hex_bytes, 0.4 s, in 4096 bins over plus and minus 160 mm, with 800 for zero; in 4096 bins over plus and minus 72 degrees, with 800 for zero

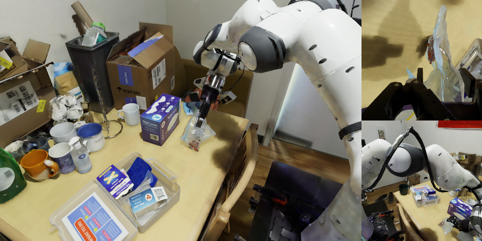R 71 590 749, -36 68 -64, 8 -66 -74, 54. Camera 673, 0 60 80, 100 0 0

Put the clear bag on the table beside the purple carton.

7FE805807800800800673
